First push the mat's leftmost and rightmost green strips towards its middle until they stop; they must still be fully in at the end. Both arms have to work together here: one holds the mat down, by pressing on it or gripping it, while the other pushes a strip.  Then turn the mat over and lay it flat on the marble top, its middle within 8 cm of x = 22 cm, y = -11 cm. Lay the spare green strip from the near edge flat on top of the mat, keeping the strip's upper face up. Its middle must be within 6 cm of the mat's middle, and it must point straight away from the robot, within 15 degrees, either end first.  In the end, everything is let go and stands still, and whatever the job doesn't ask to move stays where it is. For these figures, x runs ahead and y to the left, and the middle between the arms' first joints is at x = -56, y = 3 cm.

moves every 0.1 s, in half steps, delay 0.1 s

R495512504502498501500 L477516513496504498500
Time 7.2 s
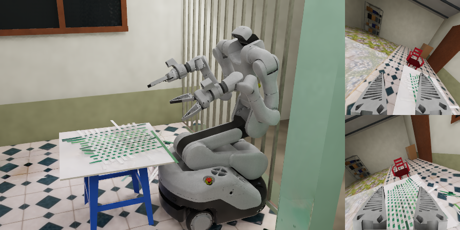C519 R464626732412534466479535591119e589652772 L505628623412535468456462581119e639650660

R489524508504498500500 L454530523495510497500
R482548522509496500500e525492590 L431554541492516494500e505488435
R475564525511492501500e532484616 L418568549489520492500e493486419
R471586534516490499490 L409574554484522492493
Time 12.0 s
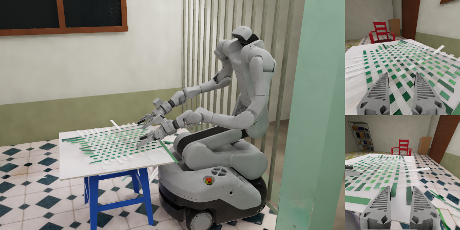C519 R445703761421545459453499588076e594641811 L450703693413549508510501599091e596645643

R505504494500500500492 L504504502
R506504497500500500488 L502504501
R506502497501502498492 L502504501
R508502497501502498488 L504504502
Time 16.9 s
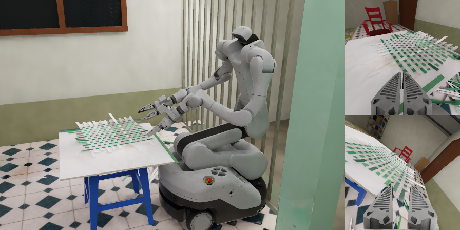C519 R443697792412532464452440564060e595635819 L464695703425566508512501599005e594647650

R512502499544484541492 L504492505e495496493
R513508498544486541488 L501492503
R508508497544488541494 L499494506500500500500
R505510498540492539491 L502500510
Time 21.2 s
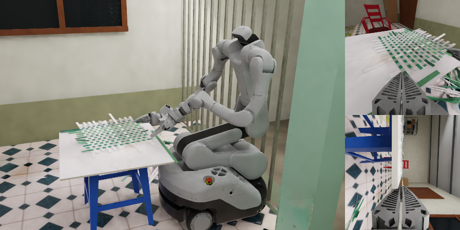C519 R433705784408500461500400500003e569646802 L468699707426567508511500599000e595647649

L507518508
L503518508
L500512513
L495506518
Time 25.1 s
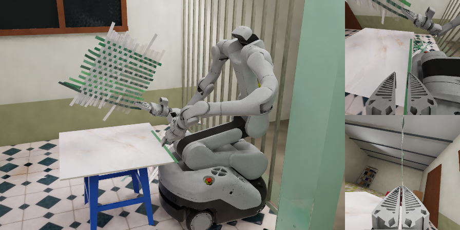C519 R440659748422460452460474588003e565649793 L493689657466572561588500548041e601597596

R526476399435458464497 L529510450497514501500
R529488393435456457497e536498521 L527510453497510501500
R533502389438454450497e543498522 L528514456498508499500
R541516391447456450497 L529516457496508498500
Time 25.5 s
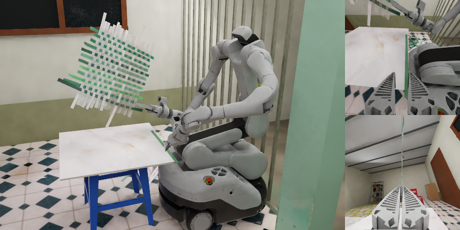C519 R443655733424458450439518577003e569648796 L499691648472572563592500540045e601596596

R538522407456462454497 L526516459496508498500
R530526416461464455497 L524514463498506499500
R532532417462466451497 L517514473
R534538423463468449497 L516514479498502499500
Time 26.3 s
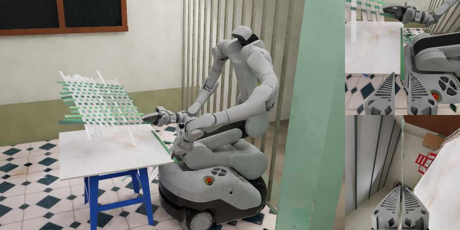C519 R455670702425481437461590519003e576646804 L507697638478575563594499534045e601594595

R523558465479486449497e513498505 L496496500
R517550473484490458497e513502498 L496496500
R516542479487494468497 L496496500
R511532488492496476497 L496496500
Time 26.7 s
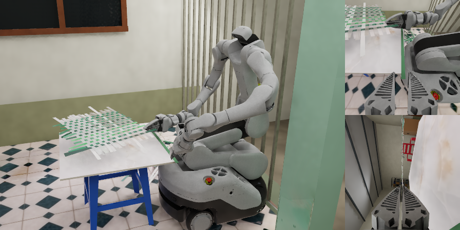C519 R459683695427499432494600504003e578645806 L507697638477575563594500534045e601594595

R502512496495498488497
Le495490497
R495496502 Le495490497
R495494502 L493494496
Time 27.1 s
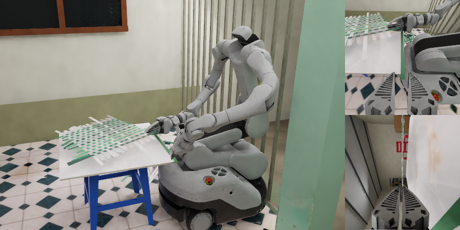C519 R461687694428503431502600502003e579645806 L507697638477574563594499535045e600593595

R496492500
R496494498 L504504502
R498496499 L504504502
hold
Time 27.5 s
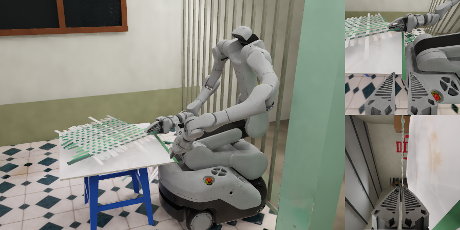C519 R460686694428502431502600501003e578645806 L506697638477574563594500535045e600593595

hold
hold
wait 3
R502514501502500496497
R504528502503500495497
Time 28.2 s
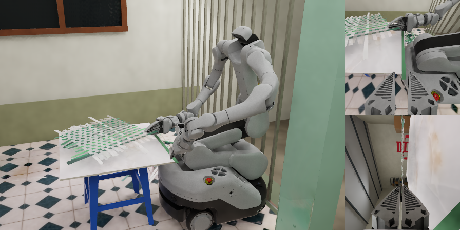C519 R460686695428502431502600501003e578645806 L506697638477574563594500535045e600593595

R504530500504500493497
R505526498503500495497
R507520495502500496497
R507522495504500497497
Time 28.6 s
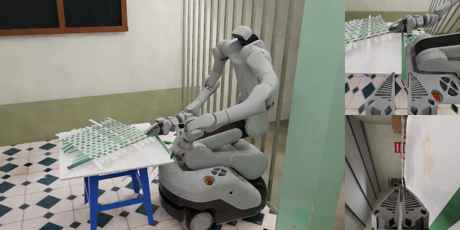C519 R460690695428505431505600503003e578645805 L506697638477574563594500535045e600593595

R507520495509498491514
R505522498514500487506
R503516504514500487513
R501518507514502487507
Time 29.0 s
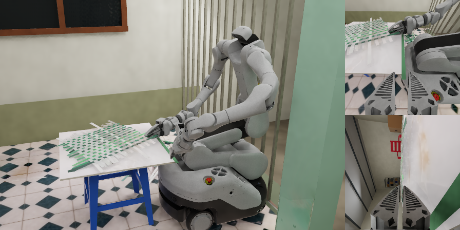C519 R461693694429513431510599508011e578645806 L506697638477574563594500535045e600593595

R503516508514502487515
R503514506514500487511
R506512510514500487514
R507510513514502487510
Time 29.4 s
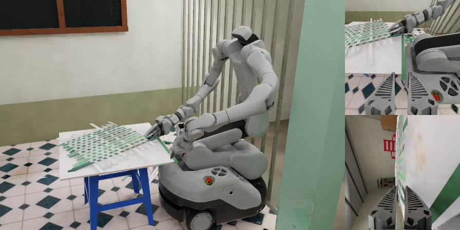C519 R461696694431527433520596518028e577643810 L506697638477574563594500535045e600593595

R510508515513502489509
R512506515511500488505
R515506519511500488507
R517504520512502490505e510492512
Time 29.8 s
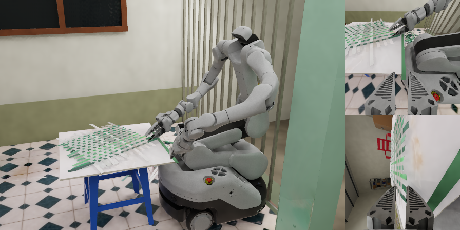C519 R463697696433537435527593525037e576641812 L506697638477574563594500535045e600593595

R518504521510502489506e512494511
R521502520510500489505
R521504520511500488507
R520504522510502489505
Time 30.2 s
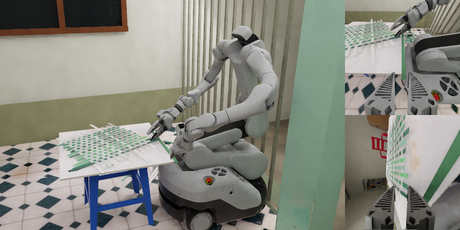C519 R466697700437547438534588532045e577640815 L506697638477574563594500535045e600593595

R512502515505502494500
R507504508
R503506506
R502508505
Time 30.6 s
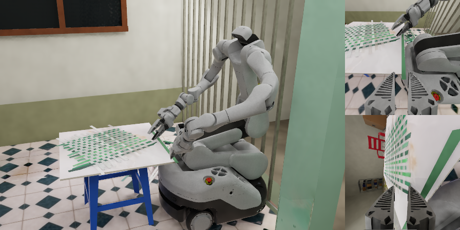C519 R468696701438550440536586535048e576638817 L506697638477574563594500535045e600593595

R502508505
R502508505
R503506504
R504504502
R504504502
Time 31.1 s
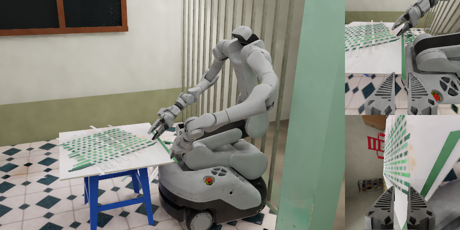C519 R468697702438551441537586535048e576638817 L506697638477574563594500535045e600593595

hold
hold
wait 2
R503482506 L504512502
R505466512 L508522506
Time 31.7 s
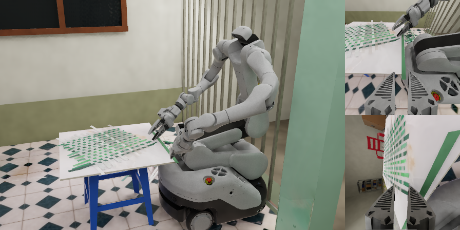C519 R469697702438551441538586535048e576638818 L506697638477574563594500535045e600593595

R499458527504500502500 L511530508500498500495
R498460538505498503500 L511530506500498500495
R489462555509498505500 L509524505500500500491
R484464569512496506500 L505522503500500500495
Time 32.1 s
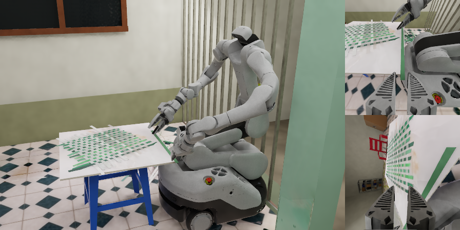C519 R468688708437551441536586537048e576633824 L507701640475573563593501536039e600594595

R482466577517494507500 L504522502498500499493
R484468578519492508500e502440548 L504522502
R486470578519492508500e513444540 L502514501499500497491
R494478580518492505500 L504510497499500497491
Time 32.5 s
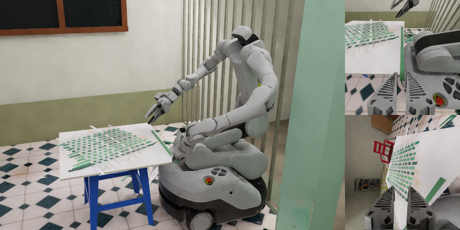C519 R460678724435553446529584546048e574621833 L507703641475573563593501535028e600596596

R494480580516492504500 L505508496498500499491
R493482582516494504500 L505506496498500499491e495490497
R502500548511496501500 L505506496498500499491e494490499
R512514515 L494494495499500502493
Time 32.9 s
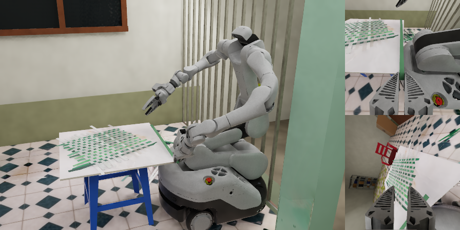C519 R456670739433554449523580555048e577612839 L508705641476574563593500536016e599596596

R505506503 L498500499500500500495
L506506501501500498495
L505504498501500498506
hold
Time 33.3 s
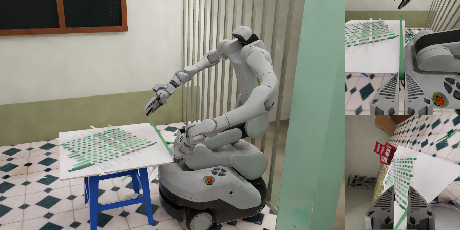C519 R458672741434556449524579556048e579612839 L507704640475574563593501536015e599595596

hold
hold
hold
hold
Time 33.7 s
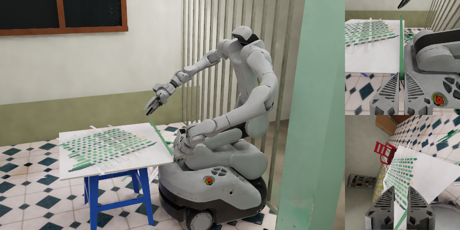C519 R458672741434556449523579557048e579612839 L507704640476574563593500536015e599595596

L500486500
L498472499
L487452502498496499500
L474434507499492502500
L445442528499480502500
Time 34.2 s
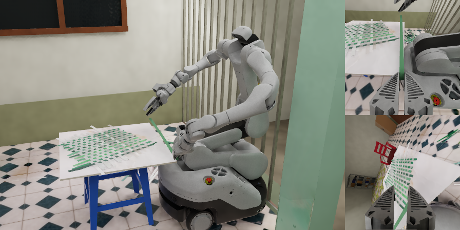C519 R458672741434556449523579557048e579612839 L506698641475574563593499537015e600592595

L422460545497468501500
L408474567498460499500
L401482577500456500500
L406488584500456500500
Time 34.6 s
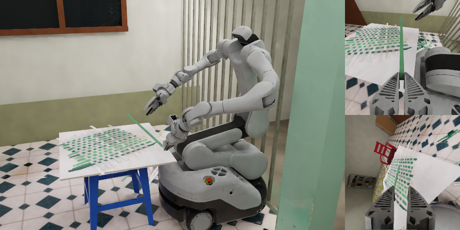C519 R458672741434556449523579557048e579612839 L490690651460574555581500559015e600591595

L416494587500454500500
L433502589500452500500e461578536
L445508591499452497500e458600550
L464520599502452496500
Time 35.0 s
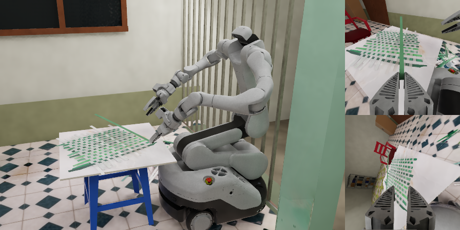C519 R458672741434556449523579557048e579612839 L471687665442573536555501584015e592601600

L465516601502450496500
L467516602502446496500e448630626
L463516605503442499500e444626658
L463516609503440499500e446612684
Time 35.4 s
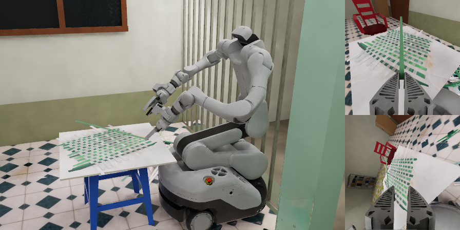C519 R458672741434556449523579557048e579612839 L462690679434573514523502597015e583622619

L463512614505440498500e472612747
L469512601505452498500
L487528595508460493500e501536717
L498532585508474493500
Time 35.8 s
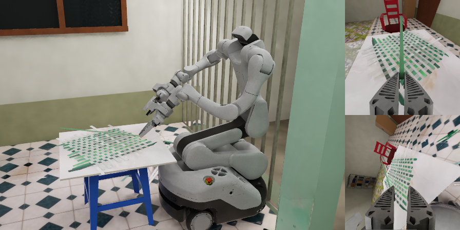C519 R458672741434556449523579557048e579612839 L453692694433573487484503599015e577640656

L495528556507484495500
L496530521503488495500
L495528506500490496500e493490530
L496516498e500496522
